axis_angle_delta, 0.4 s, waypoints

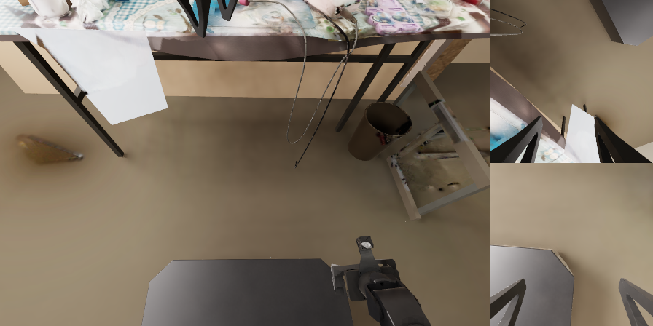R 267 -273 -335, 47 -8 -88, 9 -99 14, 99. L 569 65 113, 1 1 -100, -79 61 0, 56. Base. Camera 218 24 288, 50 -2 -86, -1 -100 2

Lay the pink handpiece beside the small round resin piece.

right position: -0.1 0.1 0.0; rotation: 0.64 -0.76 0.10 0.7
left position: -0.1 -0.1 0.0; rotation: -0.74 0.02 -0.67 0.4; gripper: 5.7
base: 1.9 -0.3 0.0
